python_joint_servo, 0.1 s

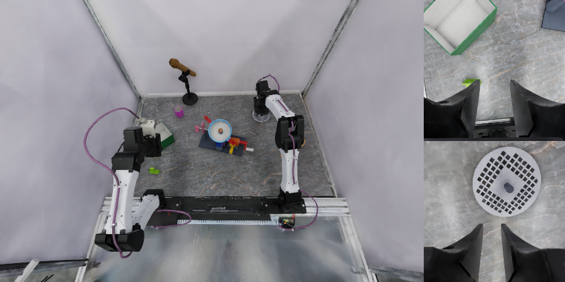R joints 9 134 117 -46 7 7, 530 -237 70, 45 -5 -89, -1 -100 5, 26. L joints 1 46 58 -56 4 4, 216 296 236, 71 -6 -70, -9 -100 0, 39. Camera -173 0 971, 50 5 -87, 1 -100 -5
right.servo_j([0.151, 2.344, 2.036, -0.802, 0.131, 0.123])
right.gripper.move(0.026)
left.servo_j([0.014, 0.802, 1.009, -0.980, 0.072, 0.077])
left.gripper.move(0.039)

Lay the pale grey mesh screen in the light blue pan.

right.servo_j([0.107, 2.363, 2.066, -0.748, 0.118, 0.169])
right.gripper.move(0.025)
left.gripper.move(0.040)
